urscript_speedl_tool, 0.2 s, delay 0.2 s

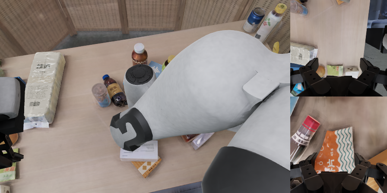R -12 746 275, 1 100 0, 13 0 -99, 72. L -286 446 124, -2 100 0, 22 1 -97, 85. Camera 770, 0 89 45, 100 0 0

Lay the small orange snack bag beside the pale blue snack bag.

speedl(in_tool([0.000, 0.000, -0.150, 0.00, 0.00, 0.00]), a=5) # right
rq_move(39) # right
speedl(in_tool([0.000, 0.000, 0.000, 0.00, 0.00, 0.00]), a=5) # left
rq_move(0) # left
